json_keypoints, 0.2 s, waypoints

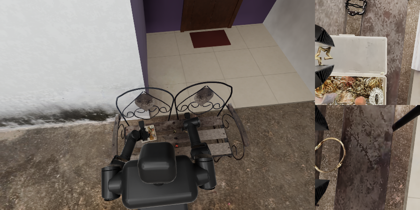R 421 -319 19, 12 2 -99, 12 -99 0, 80. L 377 102 36, 13 2 -99, 13 -99 0, 32. Camera -14 -9 1477, 45 -3 -89, -10 -100 -2
{"right": {"points": [406.2, -320.6, 138.3, 414.9, -269.0, 19.2, 427.0, -368.5, 19.1]}, "left": {"points": [361.9, 99.6, 154.9, 380.4, 76.0, 35.8, 373.5, 127.7, 35.9]}}

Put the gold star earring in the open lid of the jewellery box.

{"right": {"points": [406.4, -320.4, 138.3, 415.1, -268.5, 19.2, 427.1, -368.7, 19.2]}, "left": {"points": [361.4, 100.5, 153.9, 380.3, 72.6, 34.6, 372.0, 133.6, 34.9]}}
